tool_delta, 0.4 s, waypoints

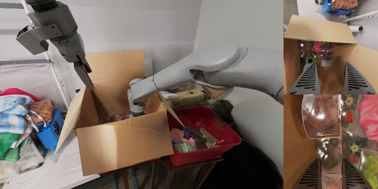R -11 612 379, 3 99 -16, -22 17 96, 66. L -205 189 417, 5 91 40, -35 -36 86, 86. Base. Camera 662, 0 53 84, 100 -1 0

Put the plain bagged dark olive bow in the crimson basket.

R490498483500499499496 L500500500500500500501 B500500500
